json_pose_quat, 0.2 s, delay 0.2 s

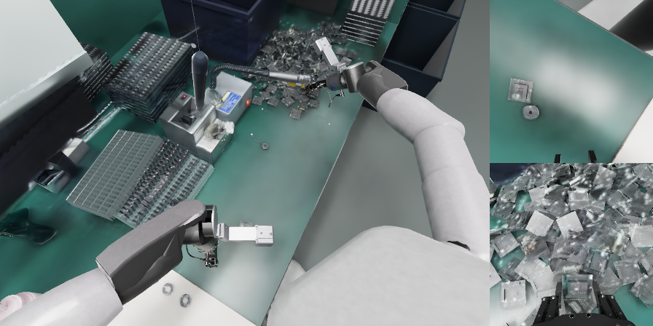R 618 -569 53, 64 -10 -76, -16 -99 0, 37. L 299 63 78, -3 -3 -100, -84 55 1, 37. Camera 123 88 879, 39 -27 -88, -57 -82 0
{"right": {"position": [0.618, -0.569, 0.053], "rotation": [0.026, 0.936, -0.076, 0.342], "gripper": 0.037}, "left": {"position": [0.299, 0.063, 0.078], "rotation": [0.019, 0.475, -0.880, 0.005], "gripper": 0.037}}

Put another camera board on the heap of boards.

{"right": {"position": [0.622, -0.569, 0.050], "rotation": [0.026, 0.936, -0.078, 0.342], "gripper": 0.049}, "left": {"position": [0.321, 0.014, 0.071], "rotation": [0.009, 0.492, -0.871, 0.001], "gripper": 0.036}}
